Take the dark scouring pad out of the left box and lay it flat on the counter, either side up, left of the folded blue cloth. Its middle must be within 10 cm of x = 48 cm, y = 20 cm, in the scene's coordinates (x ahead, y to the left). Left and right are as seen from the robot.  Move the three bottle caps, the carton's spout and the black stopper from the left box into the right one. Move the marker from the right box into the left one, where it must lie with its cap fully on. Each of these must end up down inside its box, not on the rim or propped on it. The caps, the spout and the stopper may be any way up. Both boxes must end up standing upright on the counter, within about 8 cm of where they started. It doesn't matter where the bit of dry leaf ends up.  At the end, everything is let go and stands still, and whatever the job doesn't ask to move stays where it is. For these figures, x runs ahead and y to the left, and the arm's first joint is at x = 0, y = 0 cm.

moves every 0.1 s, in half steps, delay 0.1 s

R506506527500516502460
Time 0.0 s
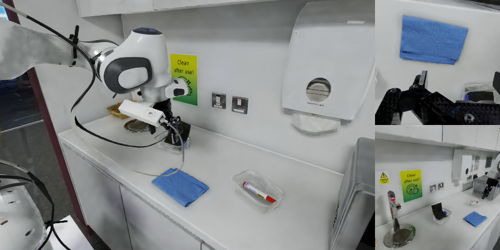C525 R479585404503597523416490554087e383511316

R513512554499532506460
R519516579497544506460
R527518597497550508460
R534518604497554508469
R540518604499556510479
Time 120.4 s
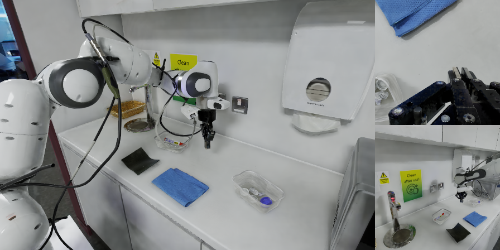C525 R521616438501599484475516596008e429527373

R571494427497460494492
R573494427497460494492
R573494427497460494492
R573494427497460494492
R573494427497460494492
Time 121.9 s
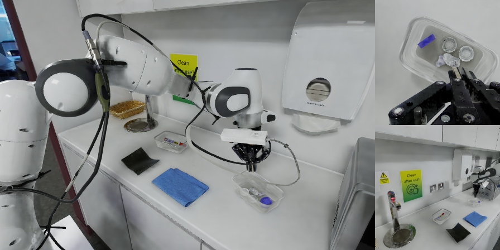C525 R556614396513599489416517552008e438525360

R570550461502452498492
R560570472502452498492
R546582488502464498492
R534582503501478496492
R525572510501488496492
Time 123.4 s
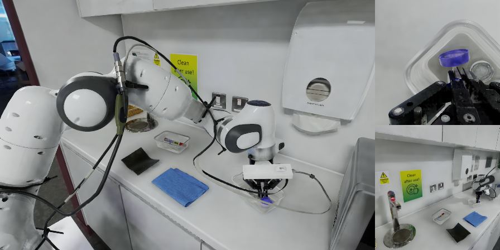C525 R564636388515599495404516523008e447532359

R520516505
R519510507503500496514
R519508507503500496513
R519508507503500496512
R519508507
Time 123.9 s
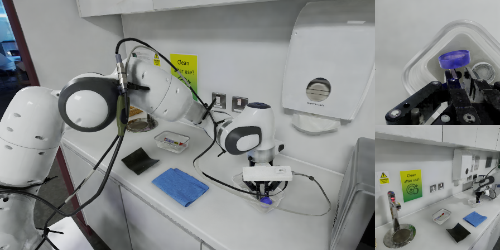C525 R564637388516599495404516523019e448532359

R518508504
R514504504
R512502502
R510498501
R506498501
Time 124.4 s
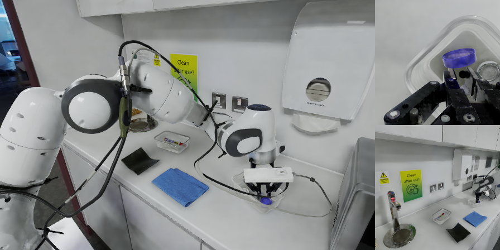C525 R566639388517598496404517523020e449533359

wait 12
R496500499
R496500499
hold
hold
hold
hold
R498462500
R498426500
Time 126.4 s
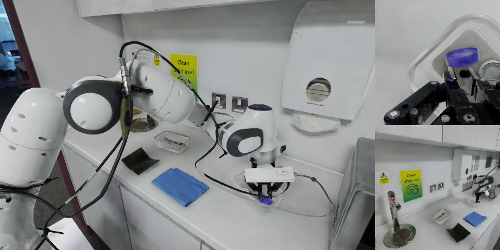C525 R567638388517598496404517523020e449534359

R500392502500500500540
R497372504500500500540
R499368510500498500540
R500372514498498500540
R504380527498500500540
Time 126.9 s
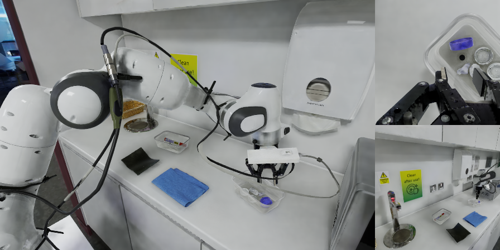C525 R567620390516599496404517523045e445530358

R509388536498500500537
R511424526496502497528
R512458514496502497520
R510486501496504497510
R511498493496506499500
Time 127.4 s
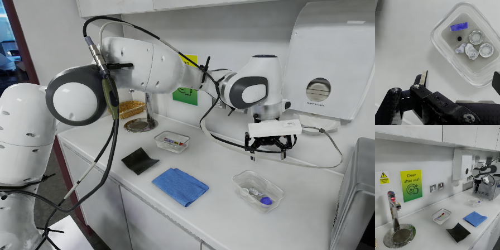C525 R567604395516599497404517521087e444529358

R511500493496506497500
R511500493496506497500
R511500495
R509500495
R506498497
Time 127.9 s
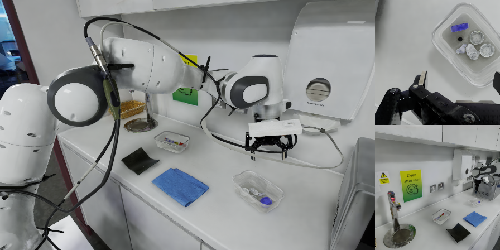C525 R567604395516599496404517522088e444529358

R505498497
hold
hold
hold
hold
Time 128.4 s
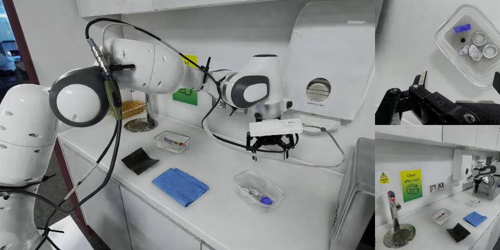C525 R568604395517598495404518523088e445530359

hold
hold
hold
hold
hold
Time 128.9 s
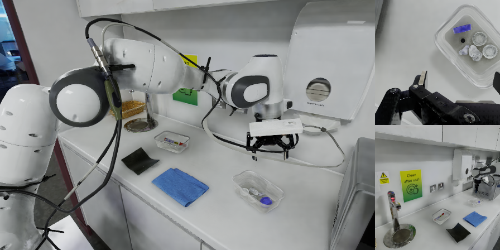C525 R568604394517598495404518523088e445530359

hold
hold
hold
hold
hold
